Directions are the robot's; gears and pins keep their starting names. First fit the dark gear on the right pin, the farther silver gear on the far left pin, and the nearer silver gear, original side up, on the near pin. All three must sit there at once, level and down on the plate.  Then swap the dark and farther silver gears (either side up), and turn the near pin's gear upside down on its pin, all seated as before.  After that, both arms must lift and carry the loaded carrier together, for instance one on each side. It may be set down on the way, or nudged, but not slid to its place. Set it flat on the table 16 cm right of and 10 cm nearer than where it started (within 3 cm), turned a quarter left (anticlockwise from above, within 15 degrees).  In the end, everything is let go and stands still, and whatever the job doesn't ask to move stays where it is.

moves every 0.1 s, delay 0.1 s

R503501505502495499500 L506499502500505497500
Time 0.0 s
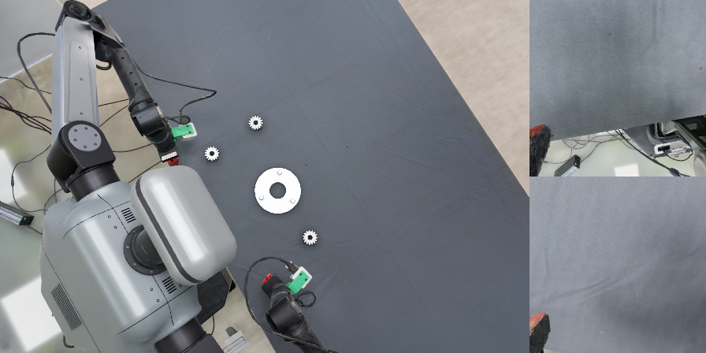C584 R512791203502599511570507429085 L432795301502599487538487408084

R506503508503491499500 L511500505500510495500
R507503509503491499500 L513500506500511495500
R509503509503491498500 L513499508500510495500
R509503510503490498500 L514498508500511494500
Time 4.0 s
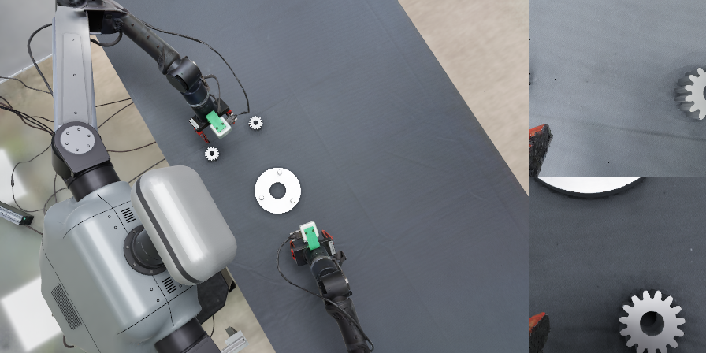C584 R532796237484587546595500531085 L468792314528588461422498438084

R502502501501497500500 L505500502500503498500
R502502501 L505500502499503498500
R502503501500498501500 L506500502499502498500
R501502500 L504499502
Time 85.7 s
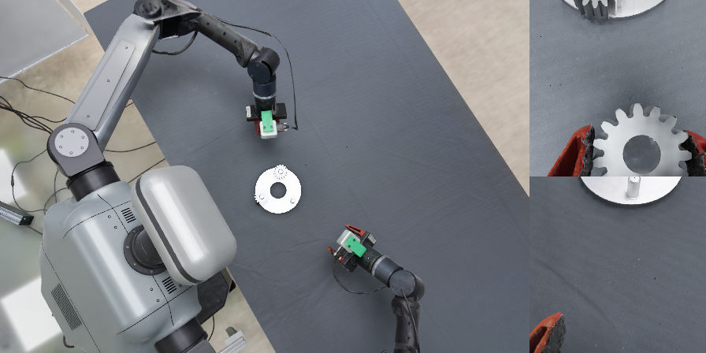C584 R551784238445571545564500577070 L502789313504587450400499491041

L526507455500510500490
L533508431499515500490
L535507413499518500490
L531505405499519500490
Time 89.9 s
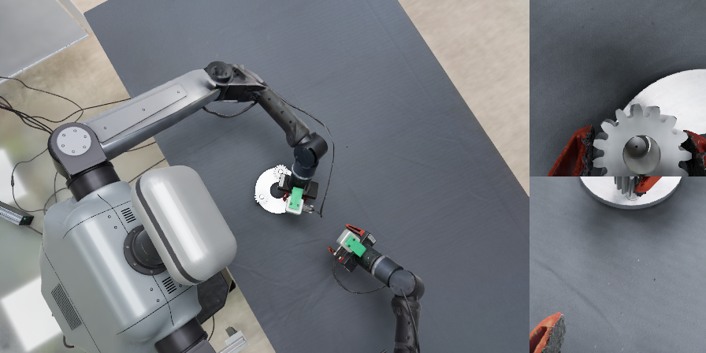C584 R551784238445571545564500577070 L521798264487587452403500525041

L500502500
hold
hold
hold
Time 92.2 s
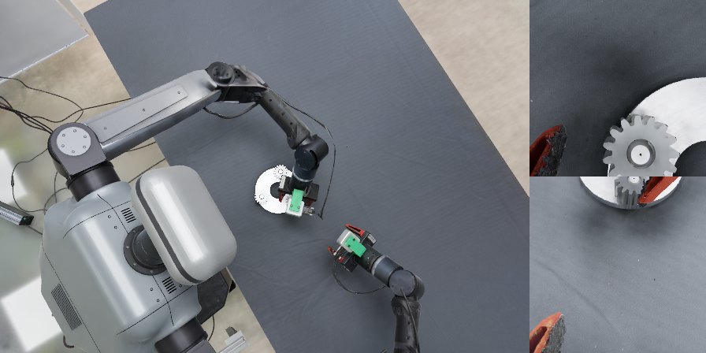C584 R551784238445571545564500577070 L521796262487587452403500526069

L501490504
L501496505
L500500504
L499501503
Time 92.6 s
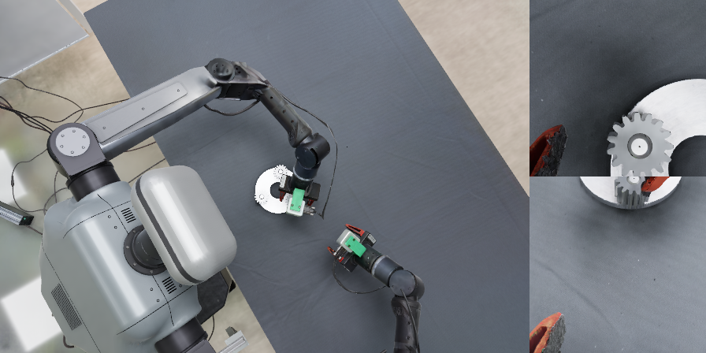C584 R551784238445571545564500577070 L522793262487587452403500526069

L499500503
L499500503
L500500502
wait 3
L498501501500499500500
L494503503501496500500
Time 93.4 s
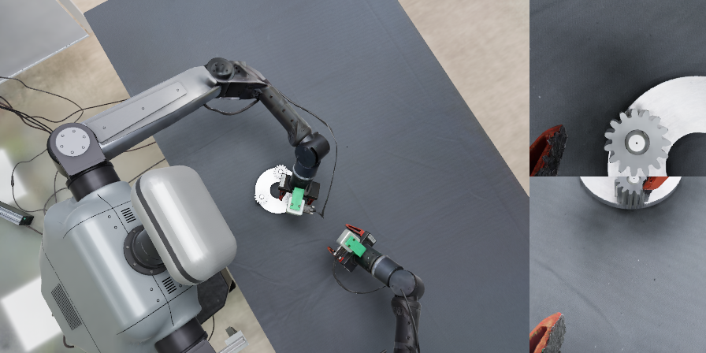C584 R551784238445571545564500577070 L521793263487587452403500525069

L488505507502493500500
L482506510502490500500
L476508511502488500500
L472507510501487500500
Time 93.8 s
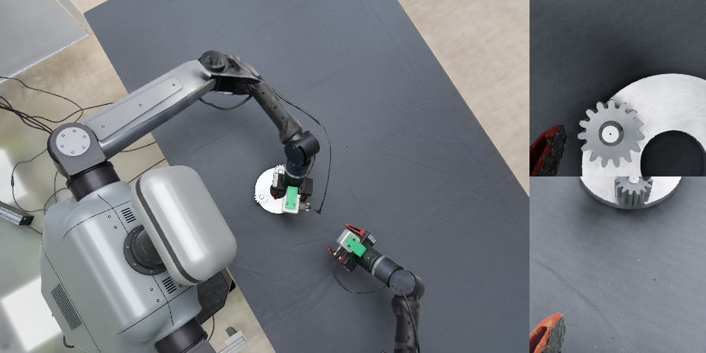C584 R551784238445571545564500577070 L516794265493588454401499513069

L470504509500486499500
L469501507498486499500
L470498506497487499500
L473498505498488500500
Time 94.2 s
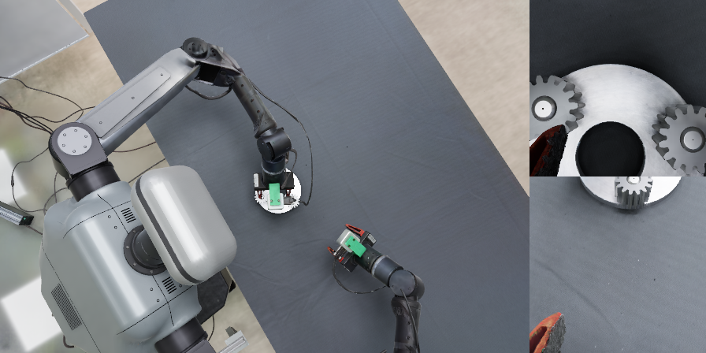C584 R551784238445571545564500577070 L506794267503588453400500493069

L479497503498491500500
L486498501498496499500
L494500501
hold
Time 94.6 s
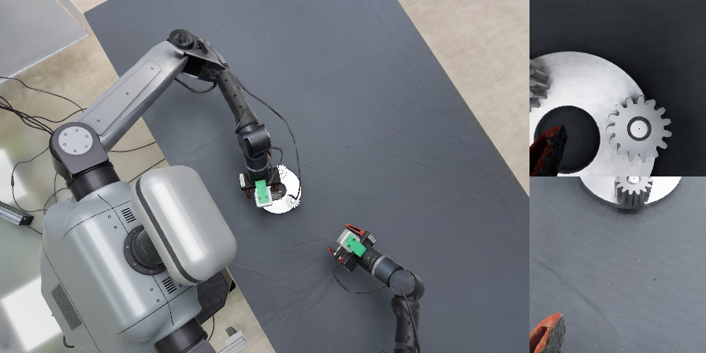C584 R551784238445571545564500577070 L499793268508587452402500482069

hold
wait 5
L500506499500499500494
L500512497500498500494
L498515496
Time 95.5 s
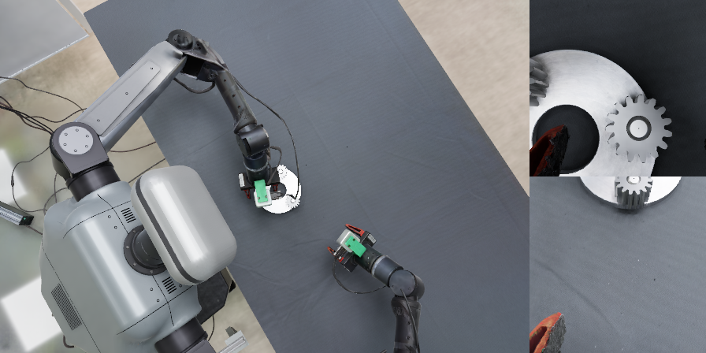C584 R551784238445571545564500577070 L498794268510587451402501481065

L498515495499498501500
L500515496
L500516495500498500500
L500515494
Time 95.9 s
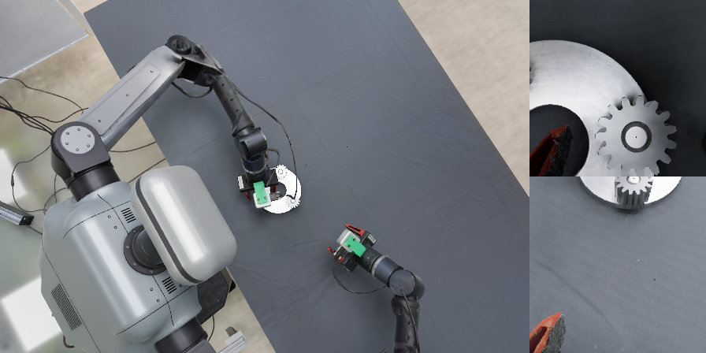C584 R551784238445571545564500577070 L498800268511587452402500478064

L498512493
L500506495499500501493
L501502497499500500493
L501500498
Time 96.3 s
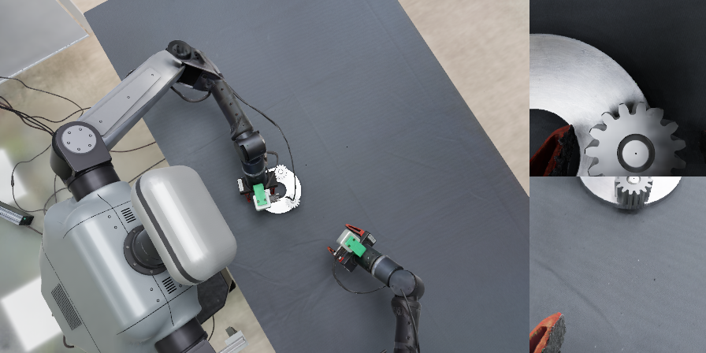C584 R551784238445571545564500577070 L498804267511587451403500477059

hold
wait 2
L501499499500500500492
L500499499500500500492
hold
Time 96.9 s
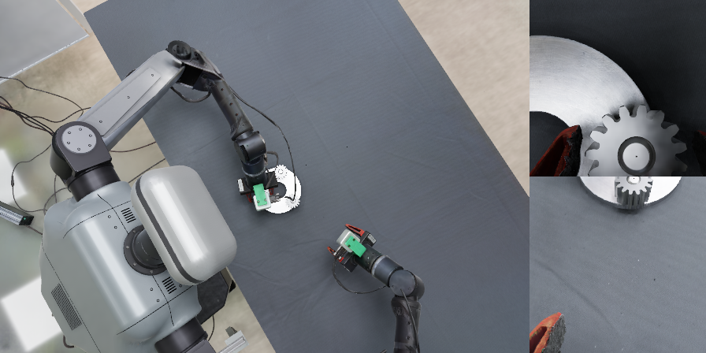C584 R551784238445571545564500577070 L498804266511586451403500477052

hold
hold
hold
L501500500500500500460
L501500500500500500460
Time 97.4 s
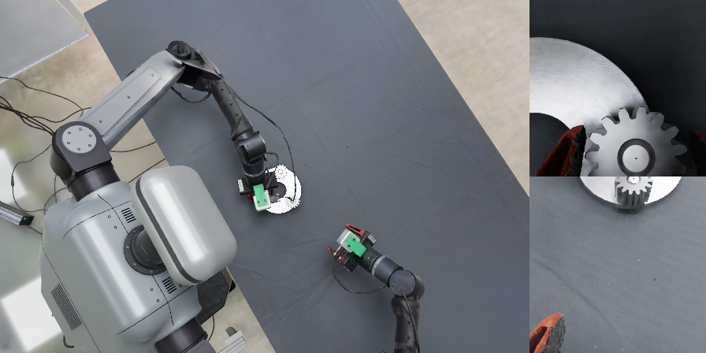C584 R551784238445571545564500577070 L498804266512586451403500477046

L499500499500500500460
L499500499500500500460
L500500500500500500460
L500494500
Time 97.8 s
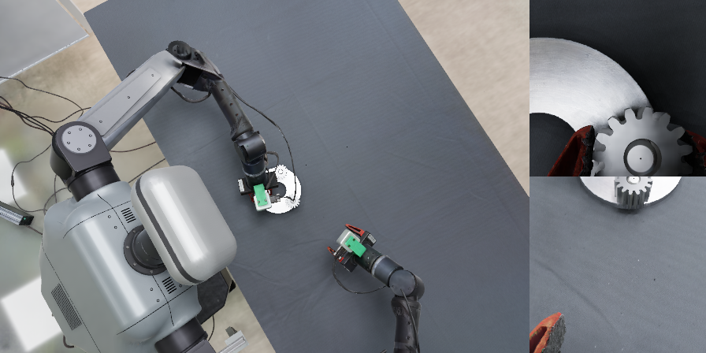C584 R551784238445571545564500577070 L498804266512586451403500477042

L500488500
L500485500
L500482500
L500482500
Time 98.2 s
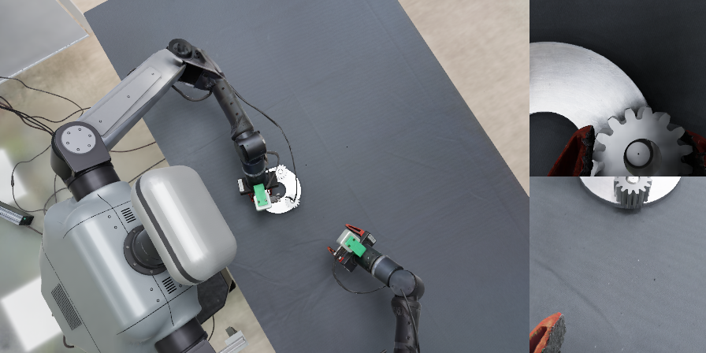C584 R551784238445571545564500577070 L498801266512587452403500476042

L500482501
L500482501
L501482501
L502487503
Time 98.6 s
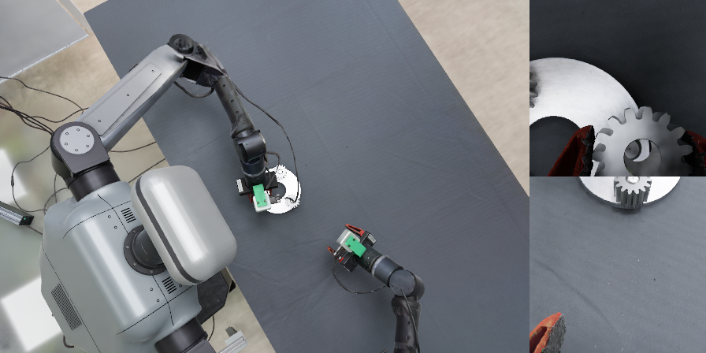C584 R551784238445571545564500577070 L498794265511587451403499477042

L502493503
L501498503
L500498502
L500498502
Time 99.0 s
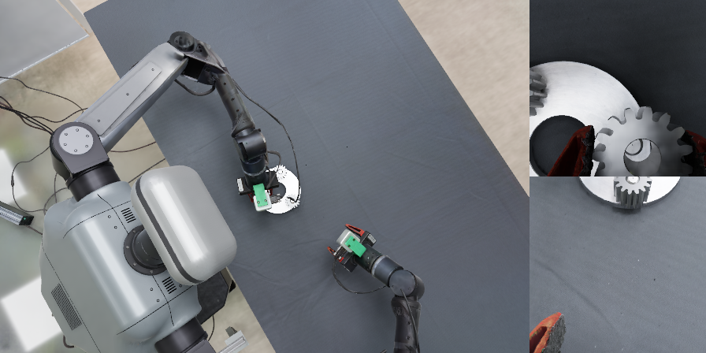C584 R551784238445571545564500577070 L498792266511587451403500477042

L500498502
L501499502
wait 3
L501500500500501499490
L501500501501503496490
L502500503502507492490
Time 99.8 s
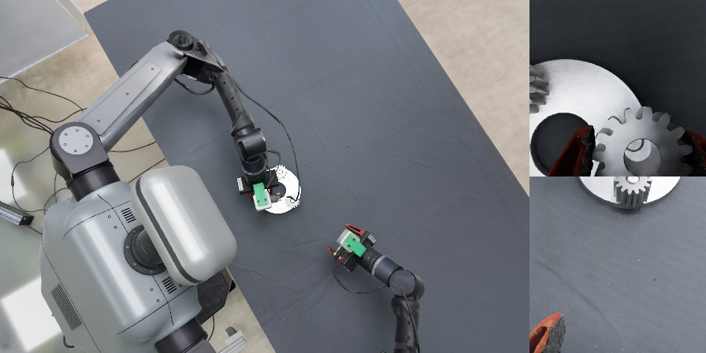C584 R551784238445571545564500577070 L498792266512587451403501478042

L502501505503510487490
L502501507504512484490
L501500507505515481490
L502499508506517479490
